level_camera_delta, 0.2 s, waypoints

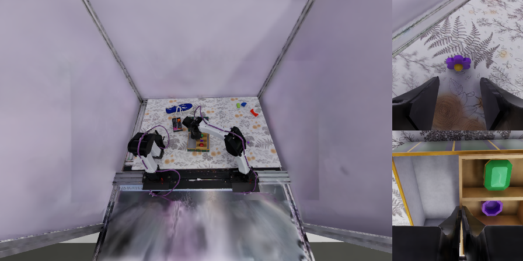R -14 882 442, 2 95 30, 100 -1 -5, 3. L -383 922 485, -66 21 73, 74 0 67, 49. Camera 958, -2 86 50, 100 2 0

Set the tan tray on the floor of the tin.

R500506497510499502497 L500500500500500500501
